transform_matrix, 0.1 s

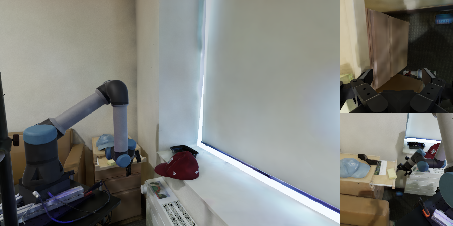R 541 -1 -67, 30 40 -86, -52 -69 -50, 85. Camera -388 -829 530, 88 45 -13, 45 -89 2
matrix: 0.799 -0.519 0.304 0.541 -0.602 -0.690 0.403 -0.001 0.001 -0.505 -0.863 -0.067; gripper: 0.085

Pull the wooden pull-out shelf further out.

matrix: 0.801 -0.516 0.304 0.567 -0.599 -0.692 0.403 0.034 0.003 -0.505 -0.863 -0.067
